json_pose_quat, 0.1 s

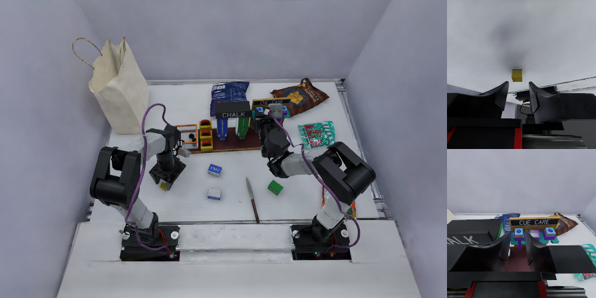R 416 -108 206, 99 4 11, 4 -100 -1, 32. L 194 276 39, -12 7 -99, -50 -87 0, 47. Camera -171 40 954, 49 0 -87, -1 -100 0
{"right": {"position": [0.416, -0.108, 0.206], "rotation": [0.019, -0.667, -0.011, -0.745], "gripper": 0.032}, "left": {"position": [0.194, 0.276, 0.039], "rotation": [0.018, -0.964, 0.258, 0.068], "gripper": 0.047}}

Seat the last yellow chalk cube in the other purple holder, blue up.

{"right": {"rotation": [0.020, -0.667, -0.010, -0.745]}, "left": {"position": [0.199, 0.278, 0.027], "rotation": [0.015, -0.964, 0.258, 0.060], "gripper": 0.046}}
